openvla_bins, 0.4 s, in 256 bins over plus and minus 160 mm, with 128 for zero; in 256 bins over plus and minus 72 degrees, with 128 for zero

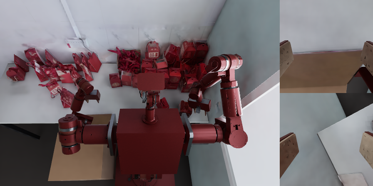R 442 141 1179, 33 66 68, -81 -17 56, 66. L -358 62 1238, 2 47 88, 100 1 -3, 74. Camera 1245, 0 -47 -88

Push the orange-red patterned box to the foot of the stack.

106 151 160 116 82 70 226 128 128 128 128 128 128 255
